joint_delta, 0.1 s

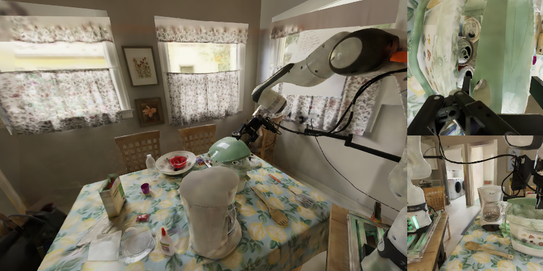R joints -44 27 9 -101 42 115 -27, 596 -249 295, 32 58 -75, 38 64 66, 73. Camera 221 478 662, 64 -68 -36, -74 -67 -7

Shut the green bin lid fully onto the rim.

R458581520547562466424499
